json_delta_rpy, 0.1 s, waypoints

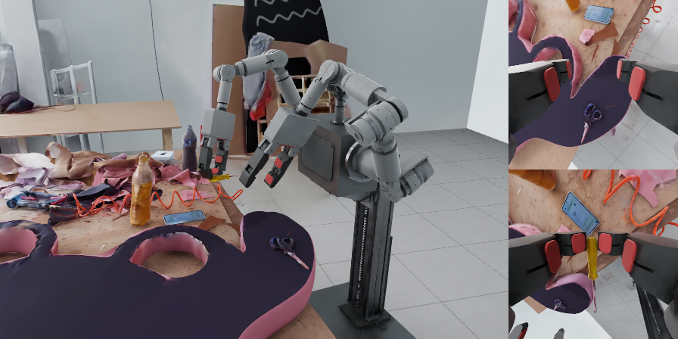R 543 -220 154, 27 21 -94, -74 -59 -34, 3. L 469 118 255, 41 -27 -87, -89 -34 -31, 106. Base. Head 0 36. Camera 1037 1458 831, -36 -87 -34, -92 38 0

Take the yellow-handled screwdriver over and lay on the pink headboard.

{"right": {"position": {"x": -14.2, "y": 69.6, "z": 2.0}, "rotation": {"roll": 5.7, "pitch": 1.6, "yaw": -8.4}, "grip": 0.00}, "left": {"position": {"x": -7.2, "y": -54.9, "z": -6.6}, "rotation": {"roll": 3.9, "pitch": -1.3, "yaw": -1.6}}, "head": {"pan": 0.0, "tilt": -0.4}}
